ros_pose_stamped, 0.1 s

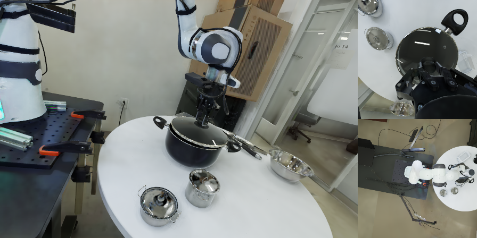R 580 99 167, 1 0 -100, -19 98 0, 46. Camera 278 -511 411, 30 88 -37, 94 -20 28
pose: {position: {x: 0.5803, y: 0.0990, z: 0.1669}, orientation: {x: -0.097, y: 0.995, z: -0.002, w: 0.003}}
gripper: {position: 0.0462}

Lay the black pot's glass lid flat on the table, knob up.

pose: {position: {x: 0.5746, y: 0.0994, z: 0.1999}, orientation: {x: -0.098, y: 0.995, z: 0.003, w: 0.000}}
gripper: {position: 0.0063}
